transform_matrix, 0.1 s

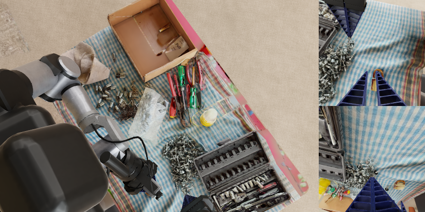R 266 -221 61, 10 37 -92, -98 -12 -15, 3. L 185 -137 75, 18 -62 -76, -96 -28 0, 18. Camera 221 -117 1274, 11 17 -98, 85 -53 0
right matrix: 0.164 -0.982 0.096 0.266 -0.921 -0.117 0.372 -0.221 -0.354 -0.150 -0.923 0.061; gripper: 0.003
left matrix: 0.210 -0.961 0.181 0.185 -0.731 -0.277 -0.624 -0.137 0.650 -0.001 -0.760 0.075; gripper: 0.018

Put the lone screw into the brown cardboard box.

right matrix: 0.191 -0.981 0.033 0.259 -0.906 -0.163 0.390 -0.220 -0.378 -0.104 -0.920 0.060; gripper: 0.000
left matrix: 0.211 -0.959 0.191 0.195 -0.702 -0.284 -0.653 -0.144 0.681 0.004 -0.733 0.075
